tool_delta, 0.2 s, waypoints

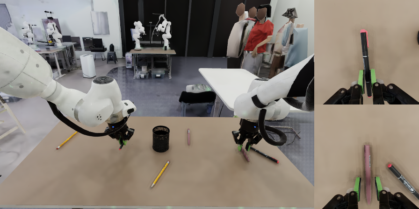R 421 554 648, 0 100 0, 100 0 -6, 26. L -155 519 645, 7 97 25, 99 -3 -16, 10. Camera 577, 0 45 89, 100 -1 0

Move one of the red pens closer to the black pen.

R501500508500500500501 L512539507499500490490
